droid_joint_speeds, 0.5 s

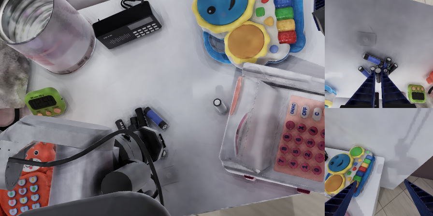R joints -17 -47 -29 -132 -60 91 -82, 436 -326 152, 78 20 -59, 25 -97 0, 103. L joints -108 49 -84 -133 81 82 146, 289 62 43, 24 5 -97, -20 98 0, 13. Camera 93 -200 835, 30 24 -92, -16 -94 -30

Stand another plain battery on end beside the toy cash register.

[0.00, 0.00, 0.00, 0.00, 0.00, 0.00, 0.00, 0.00, -0.03, 0.03, 0.15, 0.39, 0.50, -0.10, 0.03, 1.00]
